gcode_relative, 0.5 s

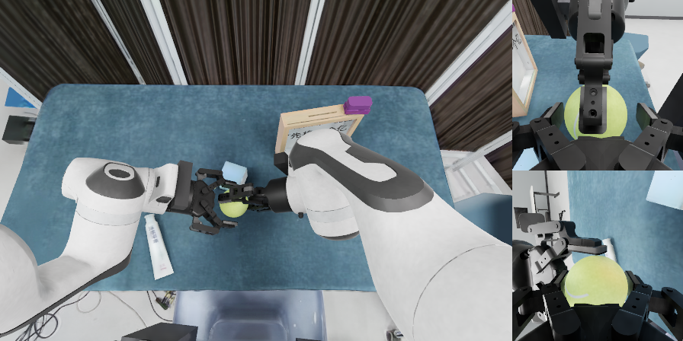R 401 61 204, -8 86 -50, 4 -50 -87, 63. L 395 56 206, 7 -87 -49, -100 -9 2, 83. Camera 222 -7 835, 39 3 -92, 10 -99 1

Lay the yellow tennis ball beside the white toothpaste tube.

T1 G91 G1 X-1.9 Y-0.7 Z-1.6 A-0.1 B0.2 C0.0 S23.6
T2 G91 G1 X0.4 Y0.2 Z0.1 A0.3 B0.1 C0.1 S23.3
